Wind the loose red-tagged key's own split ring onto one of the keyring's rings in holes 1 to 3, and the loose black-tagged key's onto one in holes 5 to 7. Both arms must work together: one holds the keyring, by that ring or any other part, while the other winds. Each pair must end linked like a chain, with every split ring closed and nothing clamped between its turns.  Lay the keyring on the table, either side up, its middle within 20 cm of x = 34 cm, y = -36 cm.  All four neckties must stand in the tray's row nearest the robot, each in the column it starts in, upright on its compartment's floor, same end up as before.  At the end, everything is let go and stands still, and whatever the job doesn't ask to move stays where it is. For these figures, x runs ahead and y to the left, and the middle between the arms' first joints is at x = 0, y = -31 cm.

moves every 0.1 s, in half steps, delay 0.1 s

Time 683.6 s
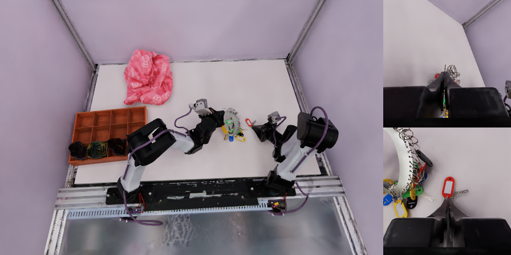C562 R573733376443522579582511556004 L532709385539512591569430480002

hold
hold
hold
hold
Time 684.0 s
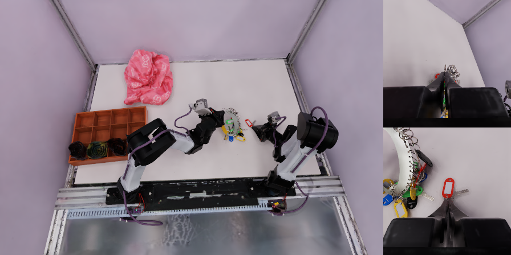C562 R573733376443523579582511556004 L532709385539512591569430480002

hold
hold
R499500498498500501514
R499500498498500501506
R499500498498500501505
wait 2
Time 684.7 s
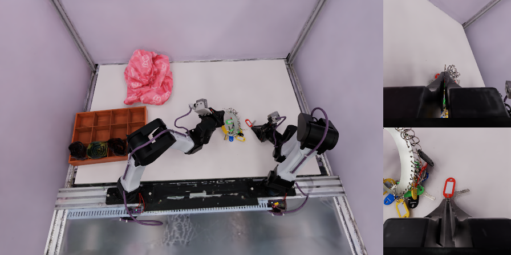C562 R572733375443523579582512556009 L532709385539512591569430480002

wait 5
R500498500
R502498499
hold
R502496499
R504496499
